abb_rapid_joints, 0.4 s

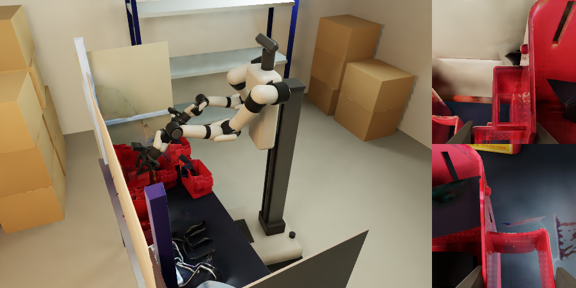R joints 29 35 15 -142 27 52 -5, 476 -246 154, 77 16 -61, 20 -98 0, 40. L joints -5 -29 7 -101 -28 59 2, 679 166 227, 75 18 -64, 23 -97 0, 31. Torso joints 684. Base. Camera 627 1319 1124, -21 -80 -56, -97 26 0
T_ROB_R: MoveAbsJ [29.4,34.6,14.7,-142.2,27.2,52.2,-5.1], vmax, fine, tool0;
T_ROB_R: g_MoveTo 39.7;
T_ROB_L: MoveAbsJ [-5.1,-28.9,6.8,-100.7,-27.7,58.9,1.7], vmax, fine, tool0;
T_ROB_L: g_MoveTo 31.2;
Set_torso [683.6];
Set_base [0.0,0.0,0.0];

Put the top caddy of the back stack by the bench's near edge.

T_ROB_R: MoveAbsJ [30.8,34.1,11.7,-138.5,24.9,48.1,-3.6], vmax, fine, tool0;
T_ROB_R: g_MoveTo 0.0;
T_ROB_L: MoveAbsJ [-5.1,-28.9,6.8,-100.7,-27.7,58.8,1.8], vmax, fine, tool0;
T_ROB_L: g_MoveTo 0.0;
